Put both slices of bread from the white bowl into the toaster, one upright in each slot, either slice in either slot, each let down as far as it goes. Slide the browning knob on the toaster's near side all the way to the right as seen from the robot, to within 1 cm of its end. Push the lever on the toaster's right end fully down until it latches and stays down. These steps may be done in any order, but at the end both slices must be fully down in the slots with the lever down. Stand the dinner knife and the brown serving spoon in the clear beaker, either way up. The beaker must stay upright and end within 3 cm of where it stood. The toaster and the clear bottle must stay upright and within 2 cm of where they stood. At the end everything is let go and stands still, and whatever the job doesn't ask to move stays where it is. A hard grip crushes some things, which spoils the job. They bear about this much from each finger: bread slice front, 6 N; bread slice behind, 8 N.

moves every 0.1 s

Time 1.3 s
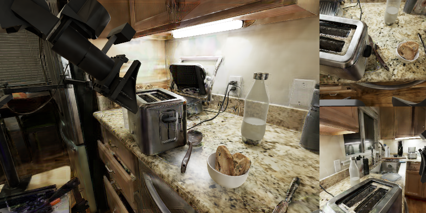C517 R481531348560565546560500420074

R499501513503497497500
R497501527505495493500
R487510547508490491500
R477521561509486492500
R471530565508485494500
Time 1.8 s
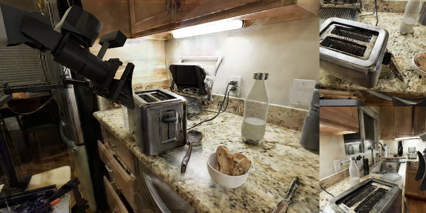C517 R475534363557557559571501430074

R472531565508486494500
R477529556507488495500
R481531548505490497500
R486529533501493499500
R488528523499495500500
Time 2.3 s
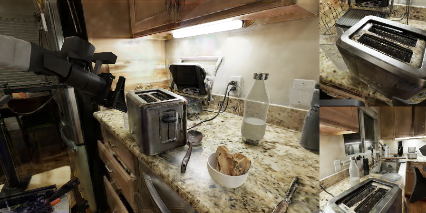C517 R464542381548550572583501444074

R492522512
R496519504
R499517500497501501500
R500517499497501502500
R499518498497501502500
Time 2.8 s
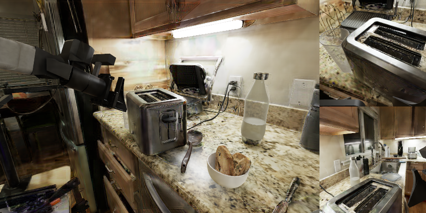C517 R463543385547548574584501446074

R498519497496501502500
R498518497496501502500
R498512498497501502500
R499504499
hold
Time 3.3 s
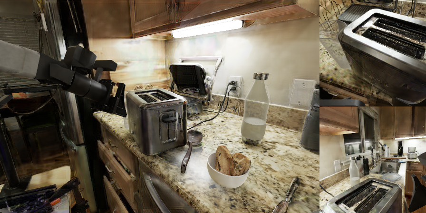C517 R463548384546551572584501446074

hold
hold
R507499501503507496500
R515499502506515492500
R517508502509524489500
R519515502512531489500
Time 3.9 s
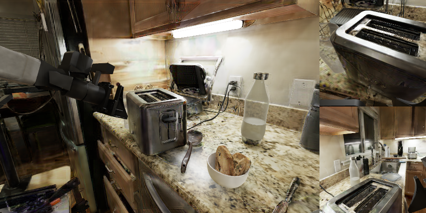C517 R464551385558546567576498435074

R517523503513534489500
R517524503514535490500
R518524506515533491500
R518524508515530491500
R518520509513524493500
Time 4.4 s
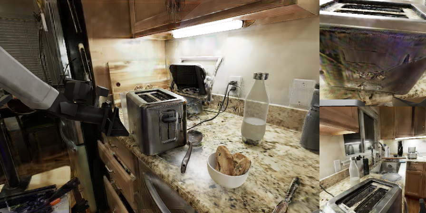C517 R467568387582536545549496413074

R515518509510517495500
R513509508508511497500
R511503510508507498500
R508495510507505498500
R507490510507503498500
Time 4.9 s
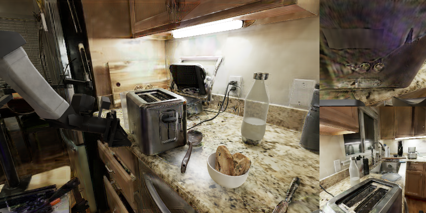C517 R469576387587534536539497408074

R506488510506502498500
R505489509505501498500
R505490508504501498500
R504491508504501499500
R504492507503501499500
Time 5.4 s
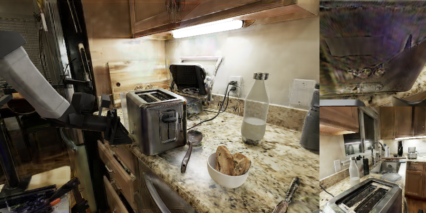C517 R470574388588531536538500407074

R503496504
hold
R500502499
R500502499
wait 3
R507503499
R514504498
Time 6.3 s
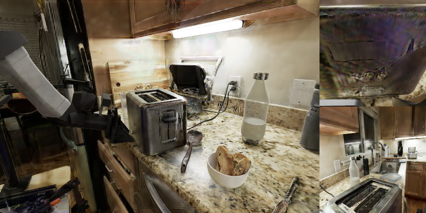C517 R471574389588530536537501407074

R516504491
R515501485
R511499480
R510500474499497499500
R511496471
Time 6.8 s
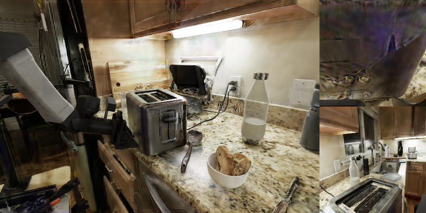C517 R476576384588531535536501407074

R511493472
R502492477
R494490482
R489490486
R487491488
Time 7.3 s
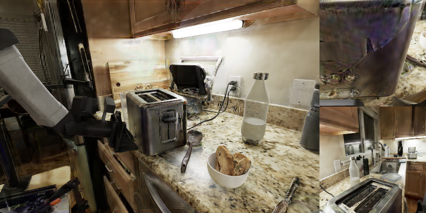C517 R476574378587530538539503408075

R491494488498502498500
R494497489497502499500
R496499491
R496500492
R496499493
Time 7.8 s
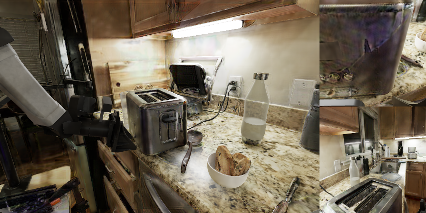C517 R476574377589530535537501407074

R496498494
R496499495
R497500497
R498502498
R499502499
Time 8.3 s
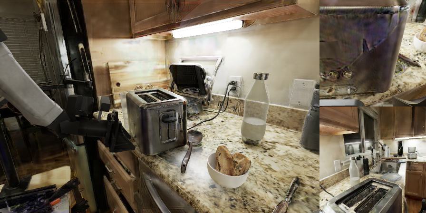C517 R475573375589530535537500407074

hold
hold
hold
R503499489497498504500
R504499477493497507500
R511489461491497510500
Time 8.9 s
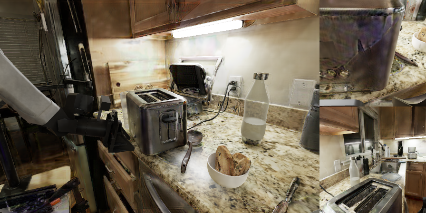C517 R475571372587533535538500407074

R519482448490498512500
R526478442489498514500
R528477443488497515500
R537478451486498518500
R545478458486499520500
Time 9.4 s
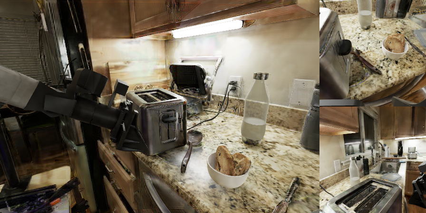C517 R491557348585546525530496405074

R555486467484501522500
R561498473481502525500
R562513485480503528500
R561520492480503529500
R554519498483503525500
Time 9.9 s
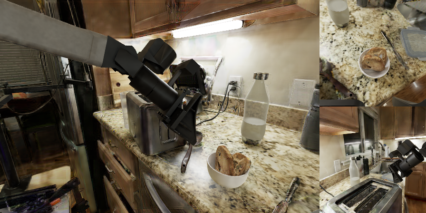C517 R519551341574566508523485404074

R547516500486503521500
R538512500491503514500
R536508501494503509500
R521508496496502506500
R510510494497502505500
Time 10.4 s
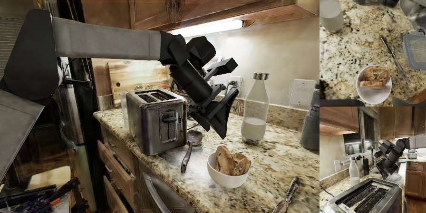C517 R538551346566575500522480405074

R500513491497501505500
R501511493497501504500
R505509494
R506509495
R506508496
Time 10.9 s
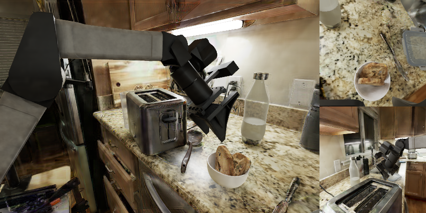C517 R537553344563578497523479405074

R504507496
R503503499
R502499501
R501497502
R500498501
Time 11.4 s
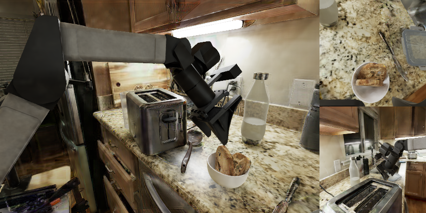C517 R538554344562578496522478405074

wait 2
R507505502
R514510504500502500500
R521517505499502501500
R522524503498503502500
R513526498498503503500
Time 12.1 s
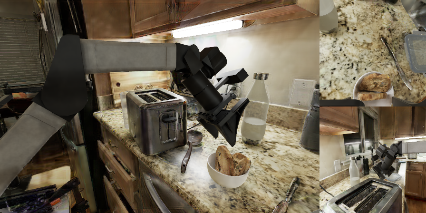C517 R545558346563577496521477405074

R504525494498503503500
R500518492499502502500
R500516493
R501511495
R503505497
